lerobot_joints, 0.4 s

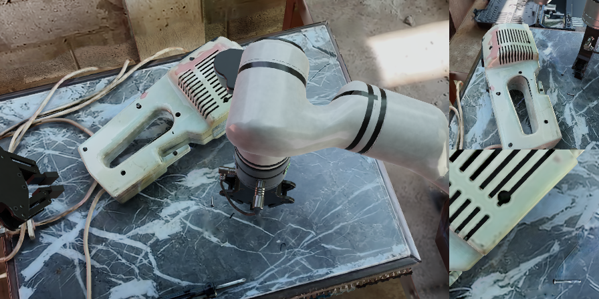R joints 75 95 -115 -75 -110 -105 266, 342 -82 7, 1 -1 -100, -38 -93 0, 1. L joints -45 -64 97 73 69 87 -123, 387 148 129, 13 -66 -74, -98 -19 0, 13. Camera 119 21 790, 36 -10 -93, -26 -96 0
{"right_j1.pos": 74.5, "right_j2.pos": 94.6, "right_j3.pos": -114.5, "right_j4.pos": -75.3, "right_j5.pos": -110.1, "right_j6.pos": -105.3, "right_j7.pos": 265.8, "right_grip.pos": 2, "left_j1.pos": -44.7, "left_j2.pos": -64.0, "left_j3.pos": 96.9, "left_j4.pos": 73.1, "left_j5.pos": 69.0, "left_j6.pos": 87.2, "left_j7.pos": -123.2, "left_grip.pos": 20}

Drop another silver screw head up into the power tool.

{"right_j1.pos": 74.6, "right_j2.pos": 93.8, "right_j3.pos": -114.0, "right_j4.pos": -74.4, "right_j5.pos": -109.6, "right_j6.pos": -105.6, "right_j7.pos": 264.9, "right_grip.pos": 26, "left_j1.pos": -44.7, "left_j2.pos": -64.0, "left_j3.pos": 96.9, "left_j4.pos": 73.1, "left_j5.pos": 69.0, "left_j6.pos": 87.2, "left_j7.pos": -123.2, "left_grip.pos": 19}
